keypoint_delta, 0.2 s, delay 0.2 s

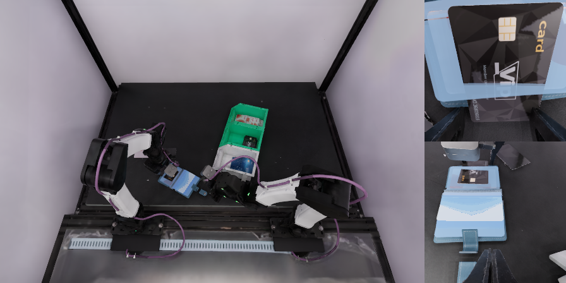R -41 886 343, -69 55 47, 53 -4 84, 0. L -239 949 436, 5 100 -3, -55 0 -84, 51. Camera 965, -1 86 51, 100 2 0

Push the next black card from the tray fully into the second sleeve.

R499505494489488495488489496 L499501498503499500497501493
